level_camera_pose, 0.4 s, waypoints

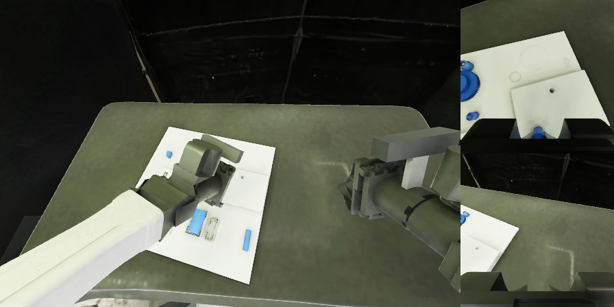R 222 384 141, -11 62 78, 99 -1 15, 30. L -55 498 182, 32 79 51, 85 -1 -52, 13. Camera 543, -5 86 52, 100 5 0
R555596285489562578599499515030 L486625296532579551585499448013

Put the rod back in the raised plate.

R555596285489562578599500514030 L486626295533578554586499448000
